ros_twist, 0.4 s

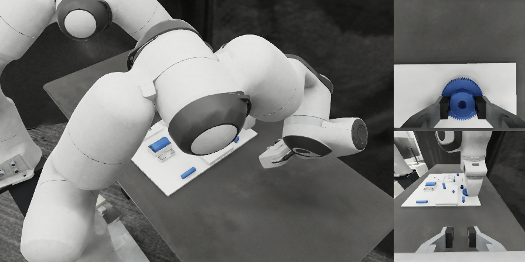R 559 -299 133, -1 71 -70, 100 2 0, 20. L 605 -66 33, 0 0 -100, 2 -100 0, 33. Camera -78 -716 922, 45 54 -71, 76 -64 0

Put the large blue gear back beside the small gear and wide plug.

right_twist: {linear: {x: 0.000, y: 0.000, z: 0.000}, angular: {x: 0.00, y: 0.00, z: 0.00}}
right_gripper: {position: 0.020}
left_twist: {linear: {x: -0.002, y: -0.002, z: -0.005}, angular: {x: 0.00, y: 0.00, z: 0.00}}
left_gripper: {position: 0.028}
